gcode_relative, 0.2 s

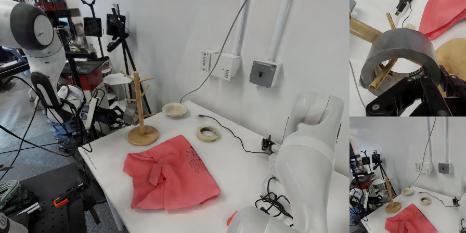R 471 355 90, 81 -51 -29, -48 -31 -82, 16. Camera 292 -408 598, 43 73 -53, 86 -50 0

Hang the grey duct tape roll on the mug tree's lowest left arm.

G91 G1 X0.2 Y-0.2 Z-0.3 A0.0 B0.0 C0.0 S0.4
